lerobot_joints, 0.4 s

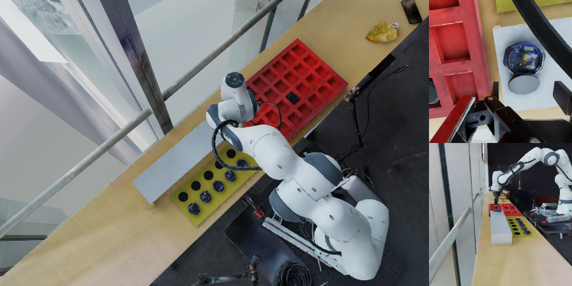R joints 28 44 -37 -95 34 130 -16, 685 -43 115, 2 0 -100, 12 99 1, 66. Camera 341 362 1466, 20 -19 -96, -67 -74 1
{"j1.pos": 27.9, "j2.pos": 43.7, "j3.pos": -37.3, "j4.pos": -95.4, "j5.pos": 33.8, "j6.pos": 130.4, "j7.pos": -16.4, "grip.pos": 75}

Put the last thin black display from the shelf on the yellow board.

{"j1.pos": 27.1, "j2.pos": 46.1, "j3.pos": -37.1, "j4.pos": -92.0, "j5.pos": 33.6, "j6.pos": 128.1, "j7.pos": -14.5, "grip.pos": 75}
